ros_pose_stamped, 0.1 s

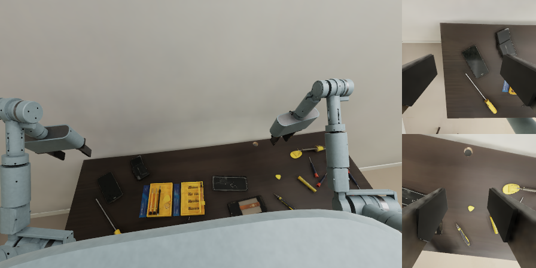R 460 -408 205, 15 1 -99, 18 -98 2, 53. L 468 402 257, 21 -1 -98, 0 -100 1, 88. Base. Head -9 52. Camera 25 -11 864, 61 -8 -79, -14 -99 0
right_pose: {position: {x: 0.4601, y: -0.4080, z: 0.2046}, orientation: {x: 0.993, y: 0.090, z: 0.075, w: 0.002}}
right_gripper: {position: 0.0531}
left_pose: {position: {x: 0.4682, y: 0.4021, z: 0.2571}, orientation: {x: 0.994, y: 0.002, z: 0.107, w: 0.004}}
left_gripper: {position: 0.0877}
base: {forward: 0.0000, left: 0.0000, turn_left: 0.000}
head: {pan: -0.155, tilt: 0.904}

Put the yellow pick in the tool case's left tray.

right_pose: {position: {x: 0.4287, y: -0.4227, z: 0.1130}, orientation: {x: 0.986, y: 0.163, z: 0.043, w: 0.004}}
right_gripper: {position: 0.0520}
left_gripper: {position: 0.0869}
head: {pan: -0.153, tilt: 0.902}
